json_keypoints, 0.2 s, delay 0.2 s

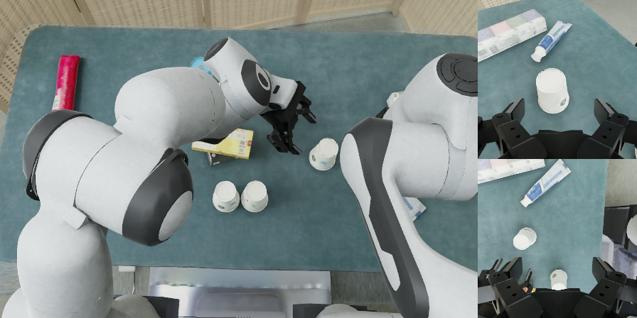R 329 -257 327, 0 1 -100, -100 1 0, 85. L 459 -152 122, -27 -66 -70, -91 40 -3, 85. Camera 51 -1 1100, 33 1 -94, 5 -100 1
{"right": {"points": [328.6, -258.6, 446.8, 381.5, -257.4, 327.1, 276.6, -256.6, 326.6]}, "left": {"points": [491.6, -72.0, 205.6, 411.3, -130.6, 120.4, 506.9, -172.8, 123.4]}}

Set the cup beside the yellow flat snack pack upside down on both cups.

{"left": {"points": [505.6, -102.0, 204.0, 420.8, -155.2, 119.6, 514.8, -201.1, 118.9]}}
